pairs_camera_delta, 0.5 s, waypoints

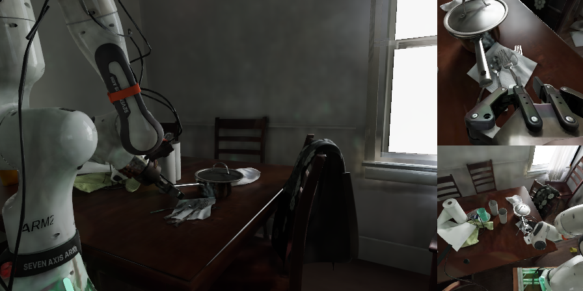R -127 152 928, 58 56 59, 54 27 -80, 28. Camera 430, -5 -98 -20

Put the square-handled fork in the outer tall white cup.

position x=-30 y=+69 z=-29 rotation rx=-8.0 ry=-13.8 rz=-6.8 grip=-1
